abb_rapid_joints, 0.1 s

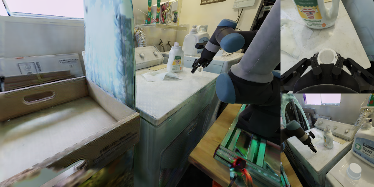R joints -231 -107 145 -148 -76 -34, 375 -159 40, 39 -11 -91, -26 -96 0, 60. Camera 61 632 254, 67 -59 -45, -66 -75 -1
MoveAbsJ [-231.2,-106.9,145.3,-148.3,-76.4,-33.6], vmax, fine, tool0;
g_MoveTo 60.0;

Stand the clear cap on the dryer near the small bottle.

MoveAbsJ [-231.2,-106.2,145.6,-148.9,-76.3,-33.6], vmax, fine, tool0;
g_MoveTo 19.9;
